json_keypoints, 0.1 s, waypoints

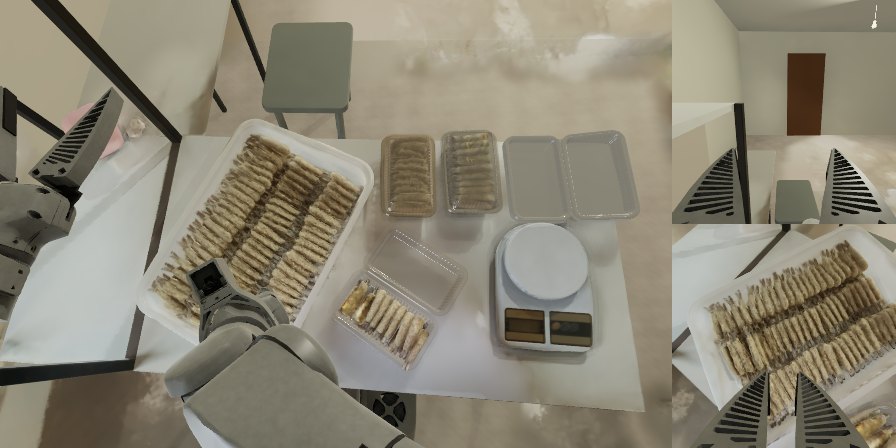R 287 70 138, 27 26 -93, 59 -81 -5, 34. L 468 232 426, 99 0 -11, 0 -100 0, 119. Base. Camera 240 -123 755, 29 10 -95, 8 -99 -8
{"right": {"points": [254.1, 38.6, 248.9, 271.0, 91.6, 139.2, 302.9, 48.0, 136.4]}, "left": {"points": [349.2, 231.5, 439.2, 468.7, 162.5, 426.4, 468.2, 301.3, 425.9]}, "base": [0.0, 0.0, 0.000]}

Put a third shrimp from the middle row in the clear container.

{"right": {"points": [258.3, 65.2, 249.7, 263.3, 118.0, 138.4, 305.8, 81.4, 137.1]}, "left": {"points": [348.8, 231.3, 438.5, 468.4, 162.3, 425.9, 467.9, 301.0, 425.5]}, "base": [-0.8, 0.1, 0.000]}
